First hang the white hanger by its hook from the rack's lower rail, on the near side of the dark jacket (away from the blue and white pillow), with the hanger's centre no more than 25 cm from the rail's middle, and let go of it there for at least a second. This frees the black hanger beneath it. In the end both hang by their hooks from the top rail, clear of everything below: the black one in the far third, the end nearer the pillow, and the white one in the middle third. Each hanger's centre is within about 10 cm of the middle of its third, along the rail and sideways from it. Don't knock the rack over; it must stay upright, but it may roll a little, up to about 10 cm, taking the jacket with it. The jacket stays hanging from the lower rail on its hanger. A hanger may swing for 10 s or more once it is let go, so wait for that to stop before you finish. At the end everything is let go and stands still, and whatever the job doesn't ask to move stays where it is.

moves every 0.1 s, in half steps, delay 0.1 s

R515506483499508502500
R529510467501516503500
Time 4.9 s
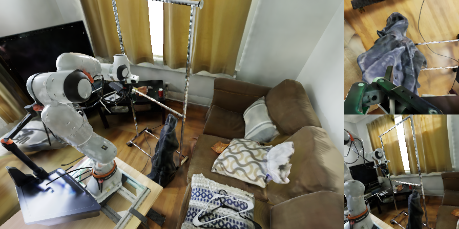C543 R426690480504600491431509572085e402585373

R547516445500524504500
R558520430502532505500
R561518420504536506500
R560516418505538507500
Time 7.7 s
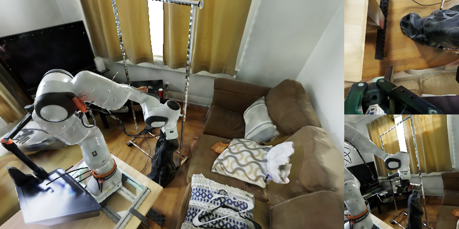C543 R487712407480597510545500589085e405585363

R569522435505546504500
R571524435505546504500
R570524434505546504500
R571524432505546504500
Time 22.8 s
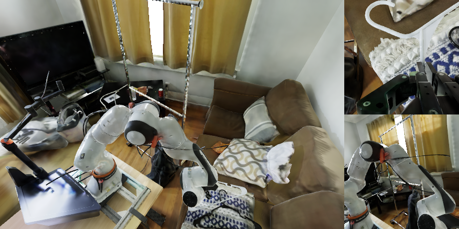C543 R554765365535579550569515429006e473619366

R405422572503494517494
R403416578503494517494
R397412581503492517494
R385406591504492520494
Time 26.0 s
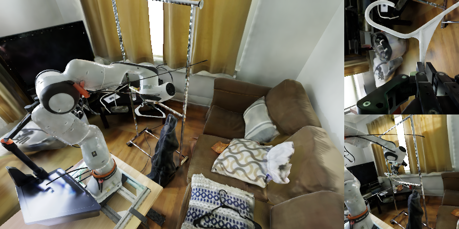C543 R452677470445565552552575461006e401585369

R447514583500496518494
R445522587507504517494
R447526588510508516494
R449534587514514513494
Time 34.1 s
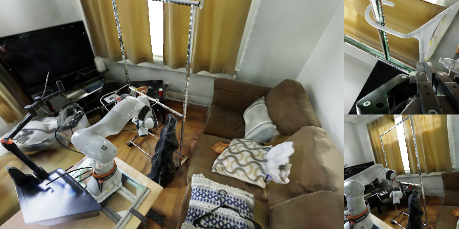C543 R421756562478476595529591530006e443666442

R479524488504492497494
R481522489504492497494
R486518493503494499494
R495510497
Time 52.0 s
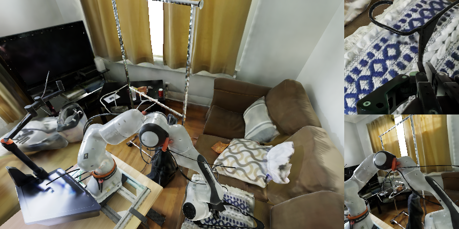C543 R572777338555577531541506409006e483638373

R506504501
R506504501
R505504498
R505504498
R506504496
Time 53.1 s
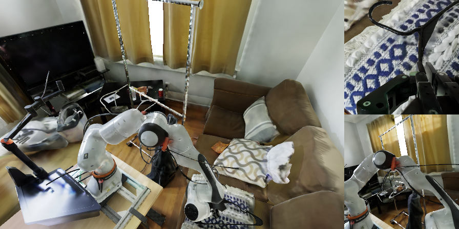C543 R570774342549578538547513412006e481634373

R413358580524482520495
R426388566518488513495
R421388571519488516495
R414388576520484518495
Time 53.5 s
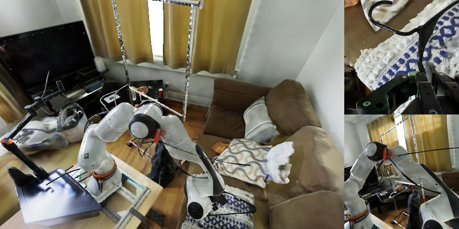C543 R563759349540578548552524418006e476623373

R405378583525480523495
R405364587525480521495
R429394565520486514495
R428392567519486516495
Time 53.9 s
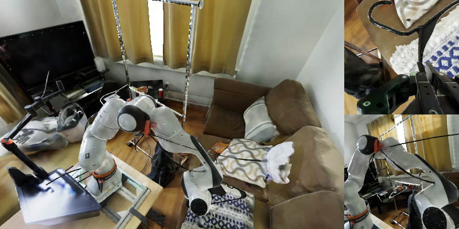C543 R553744359526576560557538427006e468612373

R421390571522484519495
R413380580525480523495
R411368584527478522495
R410362585527478522495
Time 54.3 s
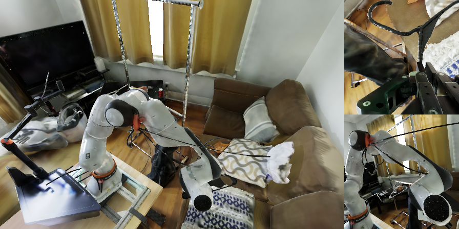C543 R543730368511570570559552439006e460604371

R410360585527478522494
R412362586526478524494
R413364585526478524494
R413366585526476524494
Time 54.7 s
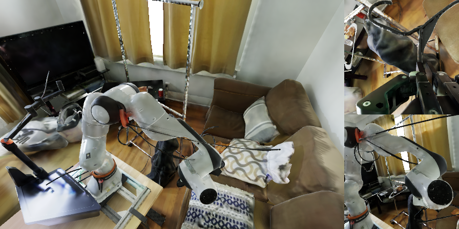C543 R531711379493560580559567455006e451598369

R414368583526476524494
R416368582526476524494
R421368582525476523494
R423368583525476521494
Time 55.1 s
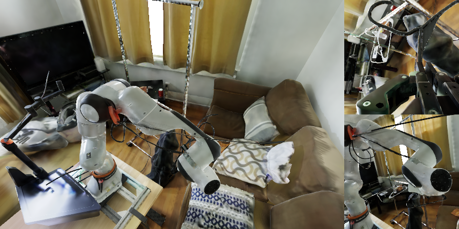C543 R518692390475545586553580473006e444594368

R425368582524476520494
R425370582524476520494
R425370582524476520494
R429368583524478520494
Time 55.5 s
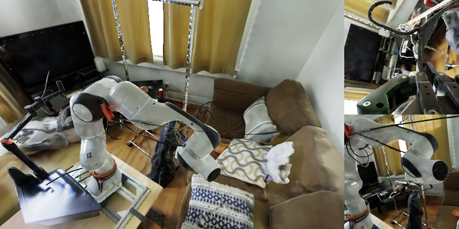C543 R507674401459529586545589491006e439591368

R432366585524482518494
R441362591523486518494
R444360593523490516494
R445358596524494514494
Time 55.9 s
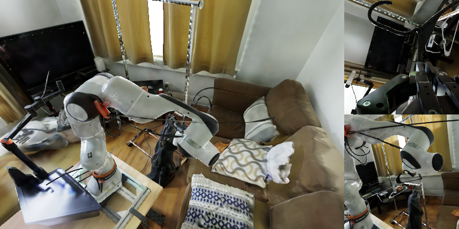C543 R497656412447515583536593506006e433589367

R445358596524496514494
R445358596524500514494
R448356595524502514494
R452356595523504513494
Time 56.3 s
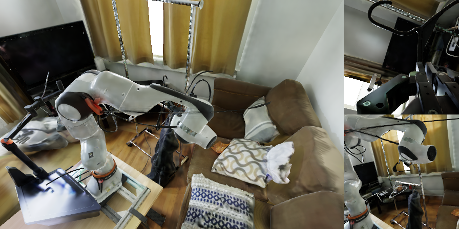C543 R491636425442503581529594517006e425587367

R456356596523506513494
R462358597521510512494
R470362599519514511494
R476362600518518509494
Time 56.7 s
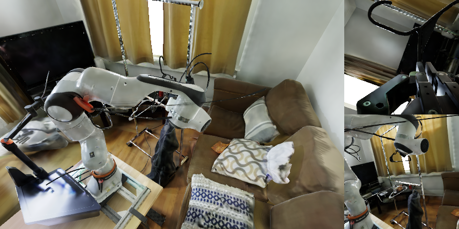C543 R485616438442492581523594526006e416585365

R479362599516520508494
R484362599516522508494
R489362597515524510494
R493362597515526510494
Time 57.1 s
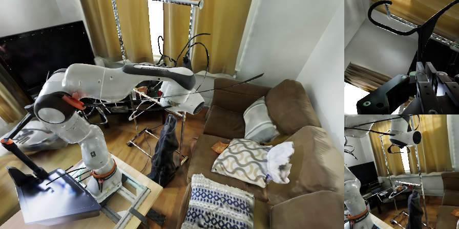C543 R483596452448485584524592531006e407585362

R501362596515526510494
R503362595514526509494
R508360595514526509494
R509364593512526508494
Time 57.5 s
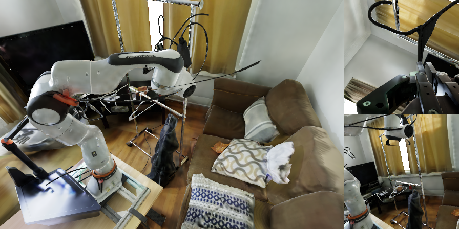C543 R482577466458478588525590534006e400585361

R510368589513526506494
R510388576512522508494
R513404562512518508494
R512438539507512508494
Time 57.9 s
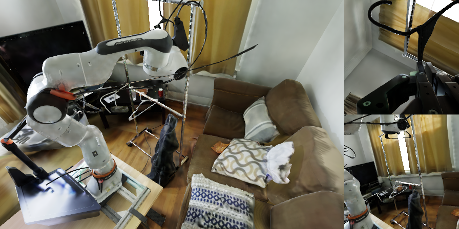C543 R481560478467474591529589536006e398585361

R516464523505508507494
R516480512505506507494
R518486509505506507494
R515488510505504507494
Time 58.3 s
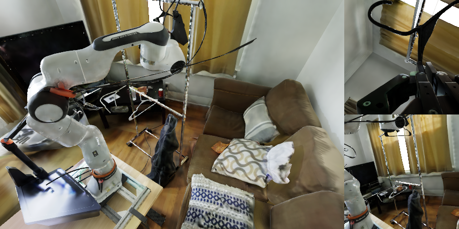C543 R481555481470473591529589536006e397585361

R515490510505504507494
R511492510504502506494
R507494508
R505496504
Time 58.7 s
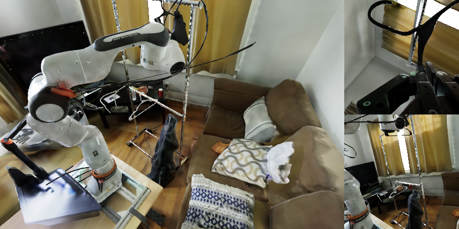C543 R483554482472471591527589537006e398585362

R502496501
hold
hold
hold
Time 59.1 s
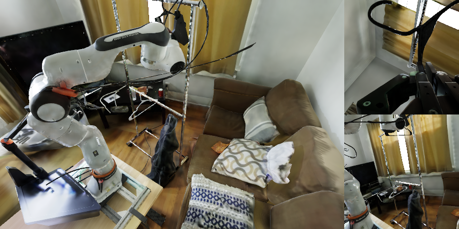C543 R483553482472470591527589537006e399585362

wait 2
R513502515
R525502532500502500494
R540502555
R552502572501504498494
R558504581
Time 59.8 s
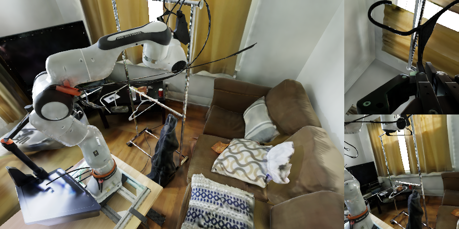C543 R486554486473470592526589537006e402585364

R559506584500504496494
R545504564501504494494
R536516550503504495494
R528524538503502495494
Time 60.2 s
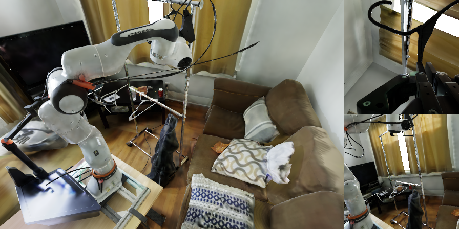C543 R493555496475471592526590536006e410585370

R520526527503502495494
R514530518503502495494
R507528512503502495494
R501526507
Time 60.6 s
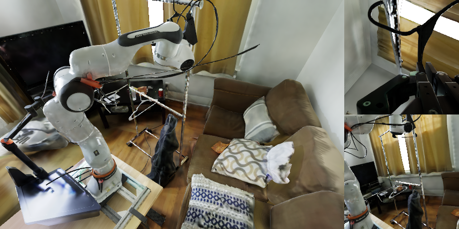C543 R497559500475471592526590536006e413585373

R496526503
R494520499
R492522498
R491524496
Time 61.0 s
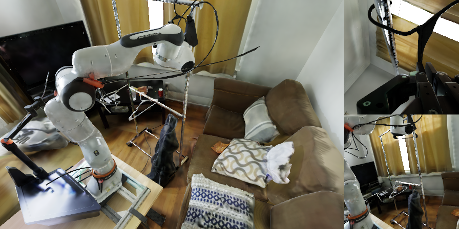C543 R498562501476471592527590535006e414585374

R491526496
R489528495
R489522495
R487516494
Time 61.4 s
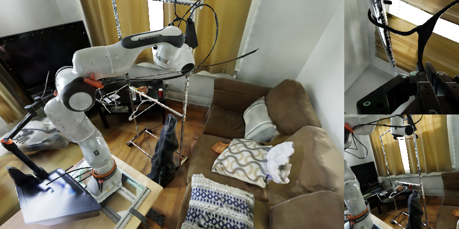C543 R498564501476471593527590535006e414585374

R487512494
R487510494
R487510494
R487510494
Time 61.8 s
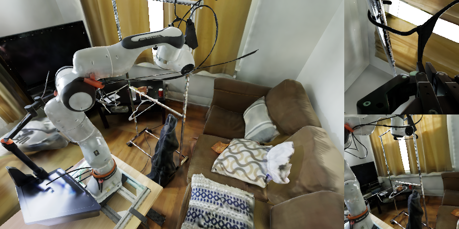C543 R498565501476471593527590535006e414585374

R489508495
R492504494
R494502495
R496500494
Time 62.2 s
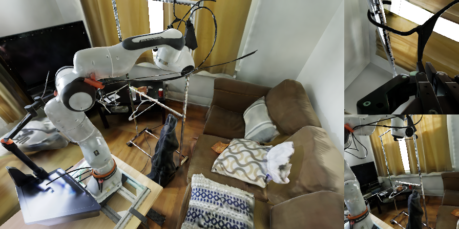C543 R497566501475470592528589537006e414585374

R496498494
R498498495
R499498497
hold
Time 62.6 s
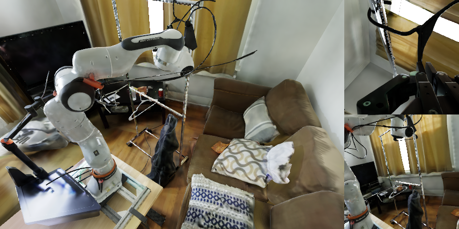C543 R497566501475470592529589537006e414585373

hold
hold
hold
R502500501500500500540
R502500501500500500540
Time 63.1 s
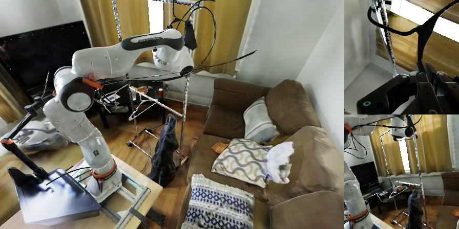C543 R497566501475470592529588537006e413585373

R502500501500500500539
R502500501500500500530
R502500501500500500521
R502500501500500500513
